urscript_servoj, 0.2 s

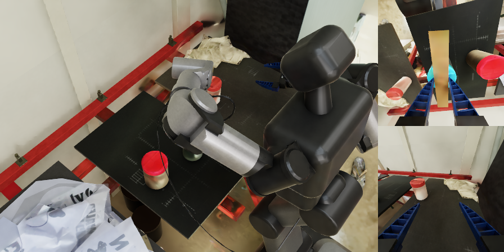R joints 29 -8 -32 -131 97 -50 33, 337 -326 129, 93 24 -26, 24 -97 -2, 102. L joints 51 164 68 -100 -56 -66 42, 367 102 193, 0 0 -100, 15 99 -1, 36. Camera -157 756 1295, 38 -46 -80, -77 -64 0
servoj([0.5071, -0.1385, -0.5599, -2.2944, 1.6851, -0.8682, 0.5802]) # right
rq_move(0) # right
servoj([0.8923, 2.8635, 1.1901, -1.7483, -0.9748, -1.1496, 0.7278]) # left
rq_move(166) # left

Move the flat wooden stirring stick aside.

servoj([0.8923, 2.8621, 1.1901, -1.7500, -0.9755, -1.1482, 0.7276]) # left
rq_move(255) # left
